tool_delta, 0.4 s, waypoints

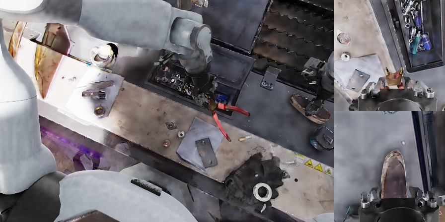R 547 773 248, 25 96 -12, 62 -6 78, 66. L 146 692 235, 35 88 -31, 65 0 76, 36. Camera 773, 0 96 29, 100 0 0

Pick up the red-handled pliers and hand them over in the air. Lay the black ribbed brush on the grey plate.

R496500479500500500501 L497500500500499500485
